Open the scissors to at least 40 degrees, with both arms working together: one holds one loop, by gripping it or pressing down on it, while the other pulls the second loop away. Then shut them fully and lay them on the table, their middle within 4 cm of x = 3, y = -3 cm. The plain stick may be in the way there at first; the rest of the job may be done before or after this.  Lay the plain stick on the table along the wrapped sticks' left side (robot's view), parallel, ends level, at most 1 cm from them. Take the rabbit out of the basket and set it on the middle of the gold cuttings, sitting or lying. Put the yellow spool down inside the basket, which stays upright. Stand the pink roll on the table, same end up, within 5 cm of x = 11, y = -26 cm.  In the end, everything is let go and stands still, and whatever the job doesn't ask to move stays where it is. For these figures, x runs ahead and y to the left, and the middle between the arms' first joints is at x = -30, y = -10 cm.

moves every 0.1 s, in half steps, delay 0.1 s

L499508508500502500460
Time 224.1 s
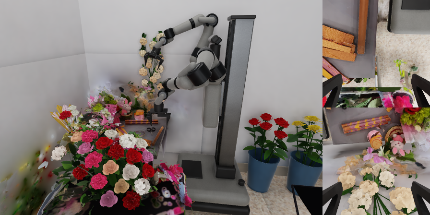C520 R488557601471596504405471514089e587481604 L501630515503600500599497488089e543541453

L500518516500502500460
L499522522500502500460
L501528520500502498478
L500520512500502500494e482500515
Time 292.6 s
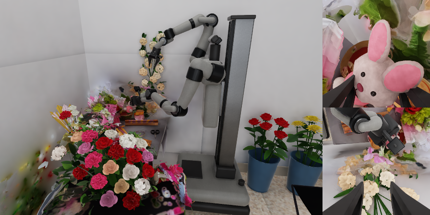C520 R488557601471596504405471514034e587481604 L450627609442552563579519558051e530602513

L512506474493500495490
L512504470491500495490
L512504470491500495490
L510504472491500495490
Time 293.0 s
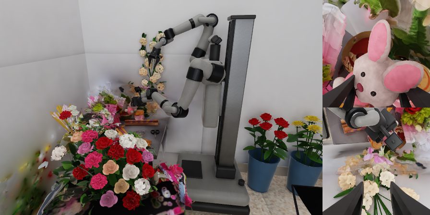C520 R488557601471596504405471514034e587481604 L452628605443556560580519557051e530603510

L510502472492502497490
L510502472493502497490
L507502479495500497490e506506489
L505504477493500497490
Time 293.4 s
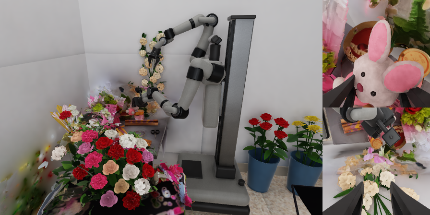C520 R488557601471596504405471514034e587481604 L455628599446561558581519555050e530602505

L504502471492500497490
L503506467489500496490
L505508467491500493490
L504500471491502495490
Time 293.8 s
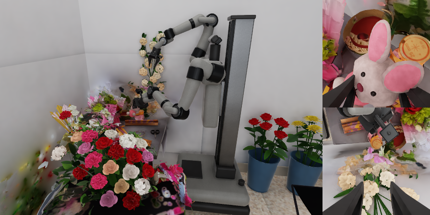C520 R488557601471596504405471514034e587481604 L457630594449567554582520553050e530602503

L501500467491502495490
L501502467491500495490
L501502478493500497490
L501500478493500497490
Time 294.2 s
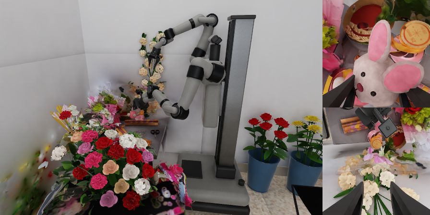C520 R488557601471596504405471514034e587481604 L459631589452572551584520551050e529600499

L502500473491500495490
L504502469491500495490
L504502469491500495490
L503502467491502495490
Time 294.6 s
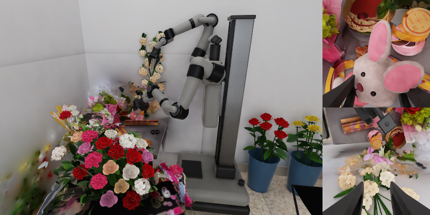C520 R488557601471596504405471514034e587481604 L460631584455576547585520549050e528598496

L503502467491502495490
L503502467491500495490
L503502479493500497490
L503500479493500497490
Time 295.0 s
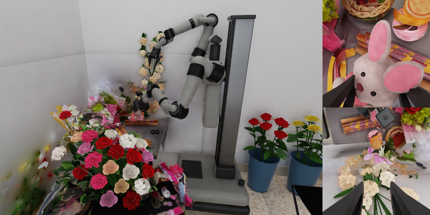C520 R488557601471596504405471514034e587481604 L462632578459580543586519547050e527596493

L504500475491500495490
L504502471491502495490
L506502469491502495490e489474477
L507504469489502496490
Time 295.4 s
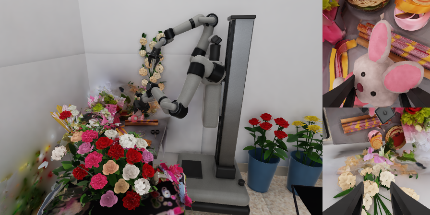C520 R488557601471596504405471514034e587481604 L462632574461583539587519546050e526594491

L501502465490500498490
L501502467489500496490
L503502477493500497490
L503500479493500497490
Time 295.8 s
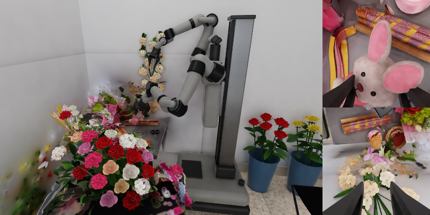C520 R488557601471596504405471514034e587481604 L464633568465588534588518543050e525589486

L506504475493502495490e491474483
L506504471491502495490e489466481
L497500466490500498490
L497500466490500498490
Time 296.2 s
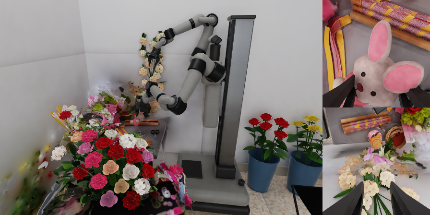C520 R488557601471596504405471514034e587481604 L467634563470591530590517540050e524585484

L504502469490500498490
L507506469489500496490
L503504479493500497490e492472489
L501500480493502497490e490466489
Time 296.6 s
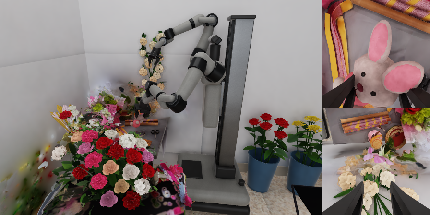C520 R488557601471596504405471514034e587481604 L468635557473593524591516539050e523581481

L496498470492500499490
L497500468492500497490
L504504469491502495490
L506502469491502495490
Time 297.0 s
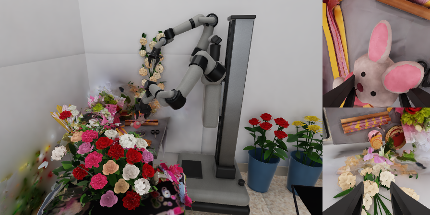C520 R488557601471596504405471514034e587481604 L469635553475595520591516537050e522576479

L501502465489500496490e493458491
L505504467489500494490e491456493
L493498479494500501490
L491494481494500501490
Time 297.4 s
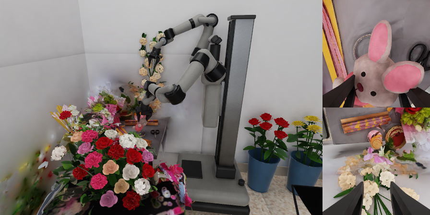C520 R488557601471596504405471514034e587481604 L472637547482597513593513534050e521569477

L498500476493500497490
L502502469492500497490
L501502465490500498490e495458497
L503504467489502496490e494452499
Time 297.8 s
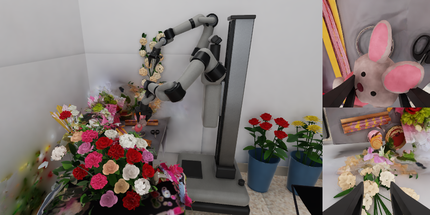C520 R488557601471596504405471514034e587481604 L473637542484598508594512533050e520565476

L493496469492500499490
L492494473492500499490
L497500480
L499504480494502499490
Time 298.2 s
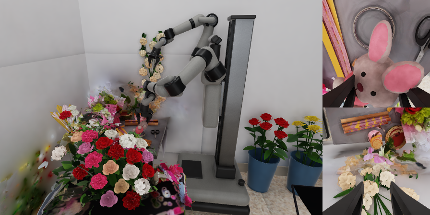C520 R488557601471596504405471514034e587481604 L474638537487599502594511531050e520559476

L500506474494502499490e498468502
L502508469492500497490e498466502
L494502471492500499490
L493502477494500499490
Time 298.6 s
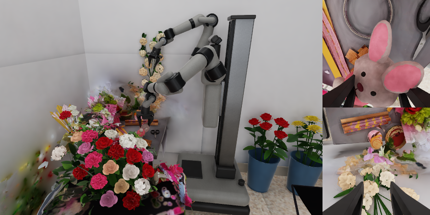C520 R488557601471596504405471514034e587481604 L477640531491600496595509530050e520554476

L501508478493502497490
L499506480
L496506484
L494510489498500502490e499488504
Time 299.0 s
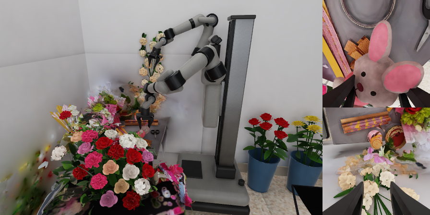C520 R488557601471596504405471514034e587481604 L477641527494600493595508529050e520552476

L500516488e497488507
L495510493498500502490
L492506499
L494508499500502502490
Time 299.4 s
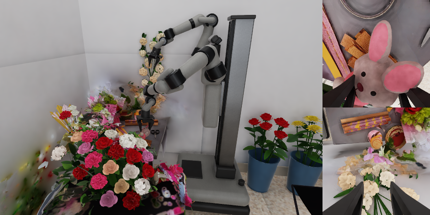C520 R488557601471596504405471514034e587481604 L479644524495599491595508529050e520551476

L495510495
L495510495
L498508498498502500490
L497510496
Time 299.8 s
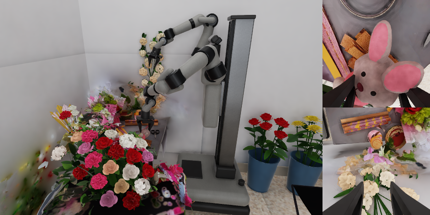C520 R488557601471596504405471514034e587481604 L478645523494599491596508528050e520551476

L498510498
L496510503
L496510501
L498512500
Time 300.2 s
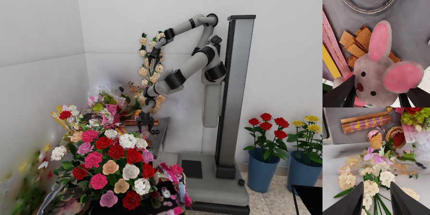C520 R488557601471596504405471514034e587481604 L478647522494599489596508528050e520551476

L498512500
L498512498
L498512498e499498504
L496512499e499496504
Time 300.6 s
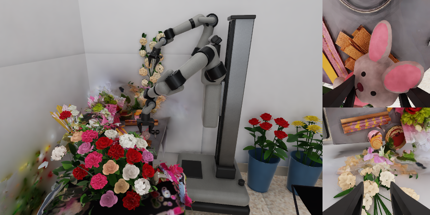C520 R488557601471596504405471514034e587481604 L479649521495599489596508528050e520552476

L496506501
L493500507
L493500507
L493500507
L495500505
L495500505
L497500505
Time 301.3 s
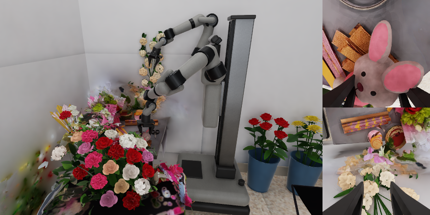C520 R488557601471596504405471514034e587481604 L479650521495599489596508528050e520552477

L496500503
hold
hold
hold
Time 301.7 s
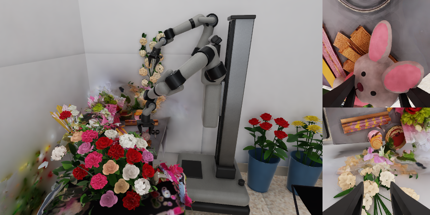C520 R488557601471596504405471514034e587481604 L479650521495599490596508528050e520552477

hold
L500500500500500500514
L500500500500500500513
L500500500500500500509
hold
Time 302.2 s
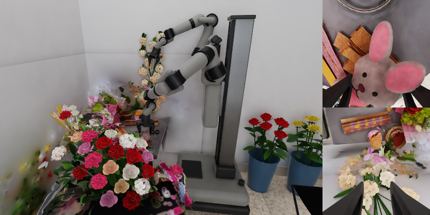C520 R488557601471596504405471514034e587481604 L479650521494599490596508528061e520552477

hold
hold
L500488502500500500517
L501476504502500500517
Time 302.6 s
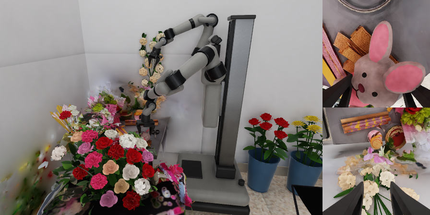C520 R488557601471596504405471514034e587481604 L479650521494599490596508528065e520552477

L501468504502498500509
L502468500
L501476494
L497480505504500501500
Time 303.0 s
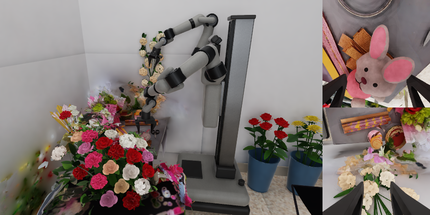C520 R488557601471596504405471514034e587481604 L479645523494599491596508527077e521549476

L498480512508500501500
L499478518510498501500
L497476523510498502500
L495478521510500502500
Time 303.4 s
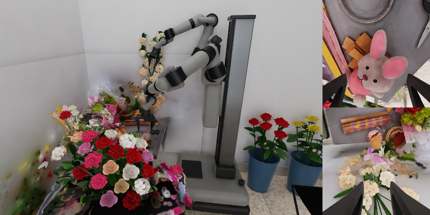C520 R488557601471596504405471514034e587481604 L479642526493600496596508528077e521548475

L495480521510500502500
L494480515508498503500
L497486521510500502500
L493490523512500502500
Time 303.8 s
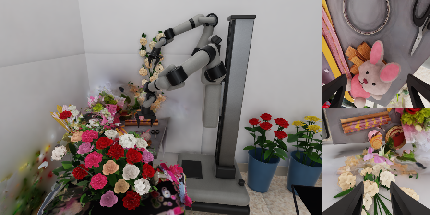C520 R488557601471596504405471514034e587481604 L478639530492600502596507528077e522547474

L494492525512500502500
L496492527514500502500
L500496528514500502500
L497496523512498502500
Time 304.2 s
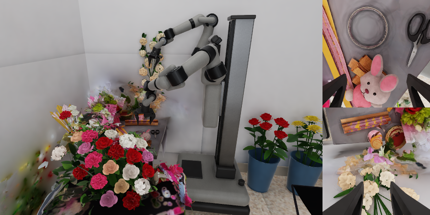C520 R488557601471596504405471514034e587481604 L477636536489599512596507528077e522547473

L496496525512498502500
L496496527512500502500
L496496527512500502500
L496494527514500502500
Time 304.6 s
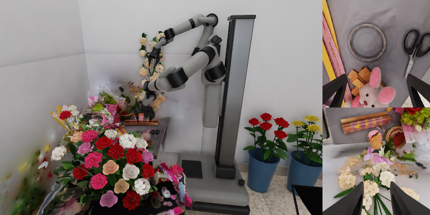C520 R488557601471596504405471514034e587481604 L476636542488597521596506528077e522549473

L496494529515500504500
L498494525512500502500
L498496525512498502500
L496496527514498502500
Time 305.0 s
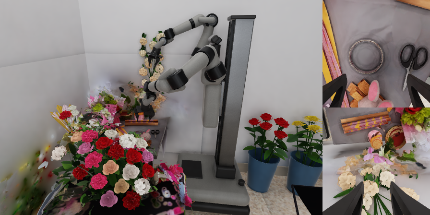C520 R488557601471596504405471514034e587481604 L475634548486594530596506528077e522550472

L496498529512500502500
L496498527512500502500
L494496529512500502500
L494496531512500502500
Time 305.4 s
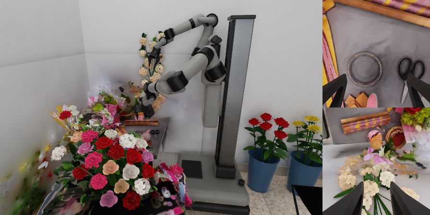C520 R488557601471596504405471514034e587481604 L474634553484591537596505528077e522552472

L497498523508500503500
L495498521508500503500
L494500525510500502500
L493500531512500502500
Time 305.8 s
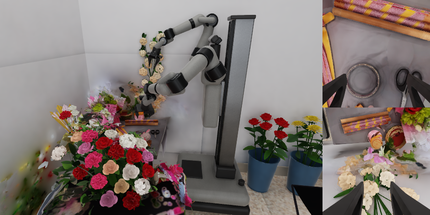C520 R488557601471596504405471514034e587481604 L474633559483588545596504528077e522555473

L494500529512500502500
L492500529510500502500
L492500529511500504500
L492498527511500504500
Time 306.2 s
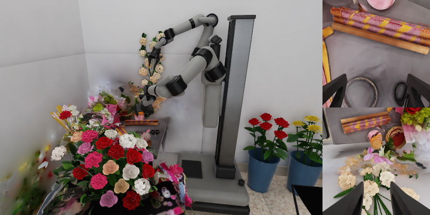C520 R488557601471596504405471514034e587481604 L473633565482584552596503528077e521558474

L494502525510500502500
L492502525510500502500
L494504529510500502500
L494504529510500502500
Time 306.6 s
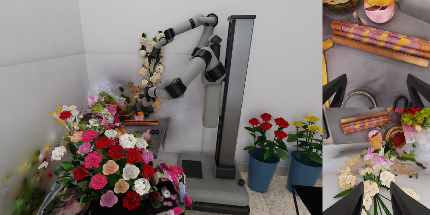C520 R488557601471596504405471514034e587481604 L472634570481579558596503528077e521562475

L493502531510500502500
L492502529510500502500
L492502529510500502500
L495502523508500503500
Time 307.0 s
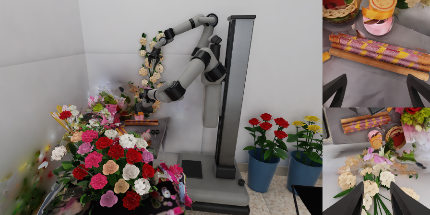C520 R488557601471596504405471514034e587481604 L471634577480574564596502527077e520565477

L495504523507500503500
L494504525508500503500
L492504529510500502500
L494506529508500501500
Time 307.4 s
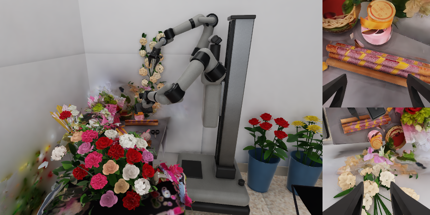C520 R488557601471596504405471514034e587481604 L470635582479570568596502527077e520569480

L494506529508500501500
L494504531510500502500
L494506531510500502500
L498506525508500501500
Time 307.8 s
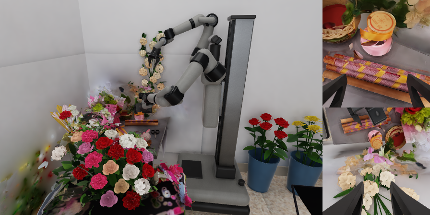C520 R488557601471596504405471514034e587481604 L468636587478565572596502527077e520573483

L498504525508500501500
L494504527508500501500
L494506529508500501500
L498504529508502501500
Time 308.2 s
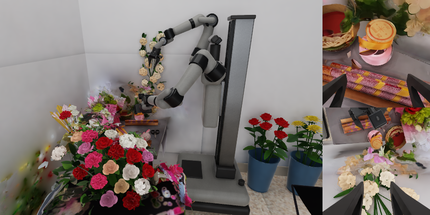C520 R488557601471596504405471514034e587481604 L468637592477562575596502528077e520576486

L500504526508502501500
L497504521508502501500
L497504519506500501500
L496504517506500501500
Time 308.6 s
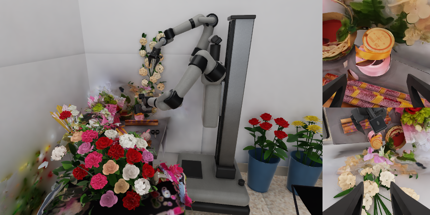C520 R488557601471596504405471514034e587481604 L467638597477557579596501527077e520580489

L499502518
L498504514504500499500
L498502512e505518507
L498502510504500499500
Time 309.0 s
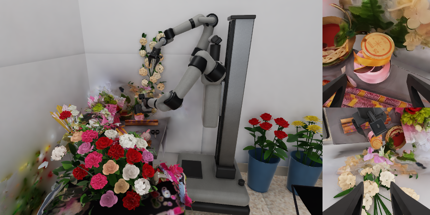C520 R488557601471596504405471514034e587481604 L466638600477554581596501527077e520582491

L501504508
L504504512504502499500
L499504508
L497504508
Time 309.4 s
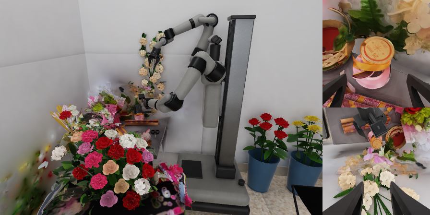C520 R488557601471596504405471514034e587481604 L466639602477552582596500527077e521584493

L498502510504500501500
L498500510
L499504508504500499500
L497502508
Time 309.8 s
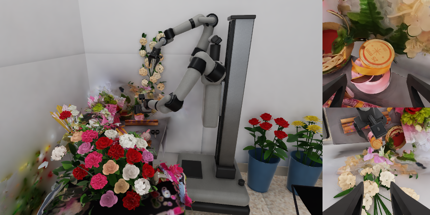C520 R488557601471596504405471514034e587481604 L466639604476550583596501527077e521585494

L498502510504502499500
L499502510
L499502506
hold
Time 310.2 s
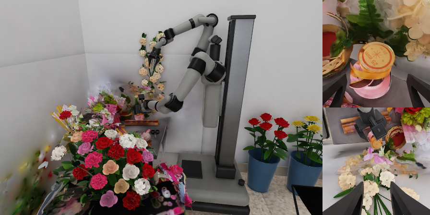C520 R488557601471596504405471514034e587481604 L466640606477549584596500526077e521586496

hold
hold
hold
hold
hold
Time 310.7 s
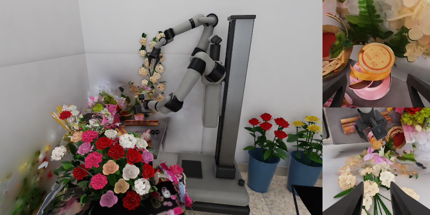C520 R488557601471596504405471514034e587481604 L465640606477549584597500526077e521586496

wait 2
L497504508
L494508517
L497508523
L497506523
L498504514
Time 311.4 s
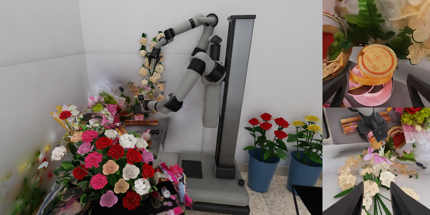C520 R488557601471596504405471514034e587481604 L464642609477549584596500526077e521587499

L498504512
L498504512
L498504514
L498502514
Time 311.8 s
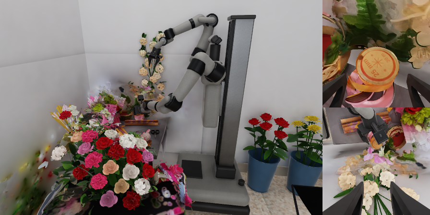C520 R488557601471596504405471514034e587481604 L464643611477549584596500526077e521588502

L498502514
L498502512
L498502510
L498502510
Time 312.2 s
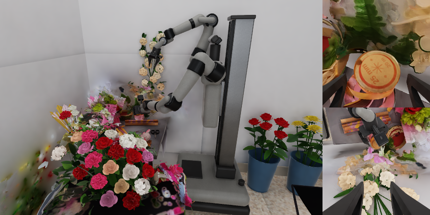C520 R488557601471596504405471514034e587481604 L463644613477549584596500526077e520589505

L499502508
L499502508
L499502508
L498502510
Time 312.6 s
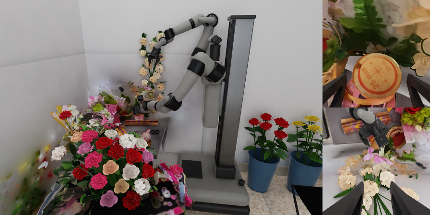C520 R488557601471596504405471514034e587481604 L463644615477549584597500526077e520589507

L498500510
L498500510
L499502510
L499502510
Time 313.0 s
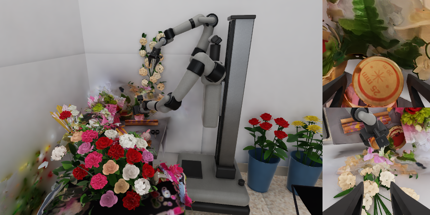C520 R488557601471596504405471514034e587481604 L462645617477549584596500526077e520589509

L499500508
L499498504502500502471
L500498502500500502471
L500502500500500500484
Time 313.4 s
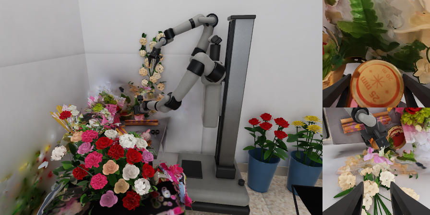C520 R488557601471596504405471514034e587481604 L462645618477548584597500526062e520589510

L500502498500500500489
L500502498500500500489
L500500500500500500489
L500500500
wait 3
L494492499500496500490
L486482498500494500490
L478472499500492500490
L484480498500492500490
